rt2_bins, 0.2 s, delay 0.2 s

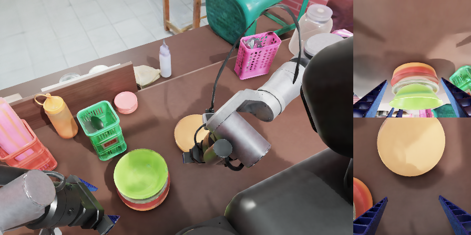R 303 3 68, 36 -5 -93, -32 -94 -7, 99. L 302 315 88, 11 -36 -93, 95 30 0, 100. Camera 25 242 783, 52 -26 -81, -44 -90 0

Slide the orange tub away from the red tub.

0 128 128 128 128 129 128 6 128 128 128 128 128 128 5
